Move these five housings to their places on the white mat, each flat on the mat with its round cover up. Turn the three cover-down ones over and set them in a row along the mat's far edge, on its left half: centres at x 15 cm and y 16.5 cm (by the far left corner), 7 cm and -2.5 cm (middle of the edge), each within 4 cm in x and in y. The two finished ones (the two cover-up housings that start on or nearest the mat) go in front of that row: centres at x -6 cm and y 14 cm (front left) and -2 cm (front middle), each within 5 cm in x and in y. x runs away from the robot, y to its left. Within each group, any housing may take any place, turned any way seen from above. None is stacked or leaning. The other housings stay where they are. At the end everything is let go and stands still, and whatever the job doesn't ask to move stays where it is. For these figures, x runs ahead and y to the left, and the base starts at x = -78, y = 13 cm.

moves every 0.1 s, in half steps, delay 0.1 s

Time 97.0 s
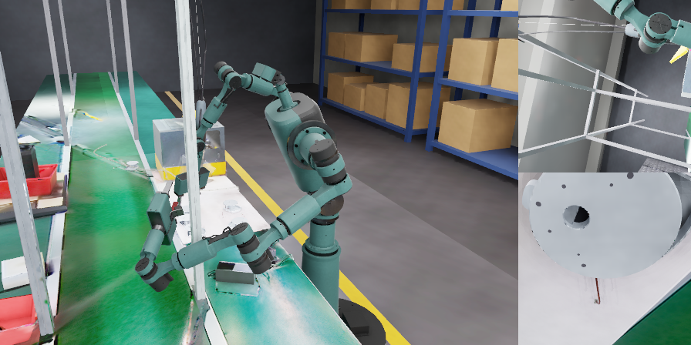C520 R425697700476595521433499426086e475564698 L434639589514462591507592538086e494646522 E506563

R500478500
R500474500
R500472500
R498472500
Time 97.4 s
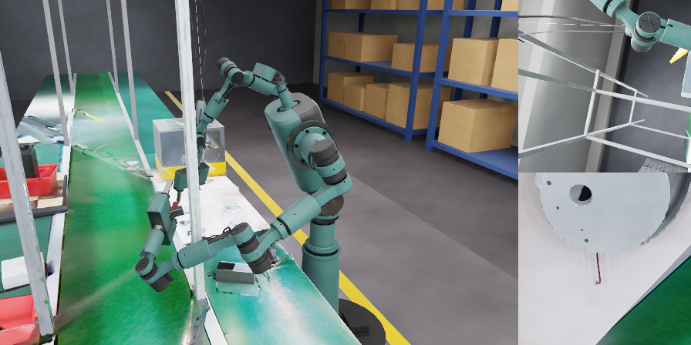C520 R425692700476595521433499426086e478560700 L434639589514462591507592538086e494646522 E506563

R498472500
R500472500
R500472500
R500478500
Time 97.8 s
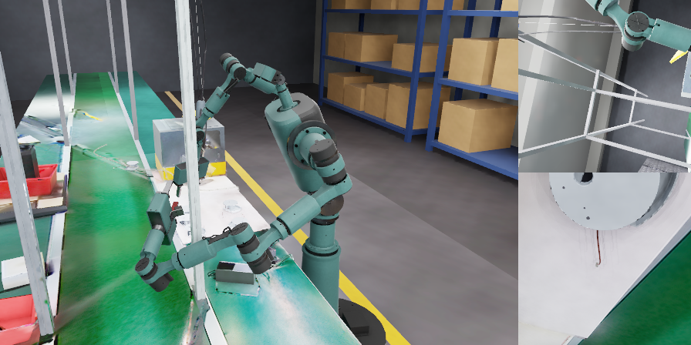C520 R425686700476595521433499426086e480556701 L434639589514462591507592538086e494646522 E506563

R500490500
hold
hold
hold
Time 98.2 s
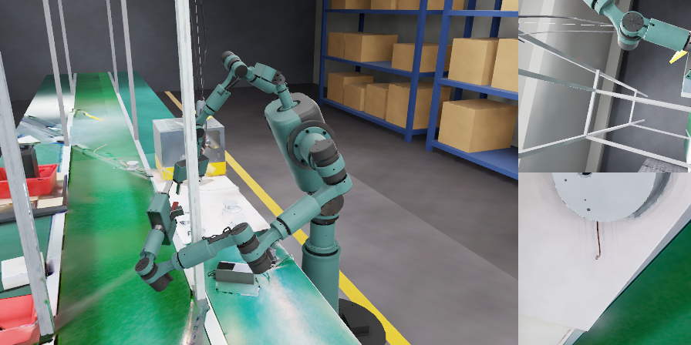C520 R425684700476595521433499426086e481554702 L434639589514462591507592538086e494646522 E506563

hold
hold
hold
hold
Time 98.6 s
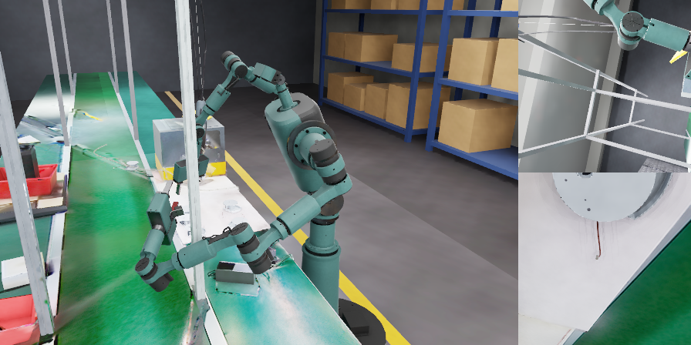C520 R425684700476595521433499426086e481554702 L434639589514462591507592538086e494646522 E506563

hold
hold
hold
hold
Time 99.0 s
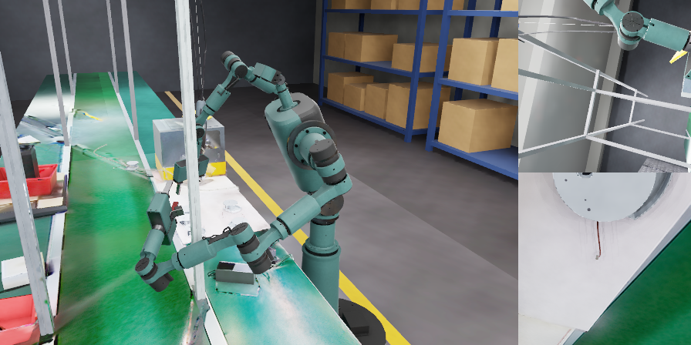C520 R425684700476595521433499426086e481554702 L434639589514462591507592538086e494646522 E506563

hold
hold
hold
hold
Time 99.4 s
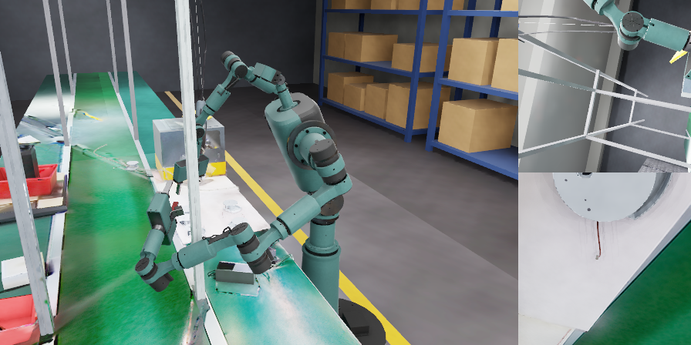C520 R425684700476595521433499426086e481554702 L434639589514462591507592538086e494646522 E506563

done
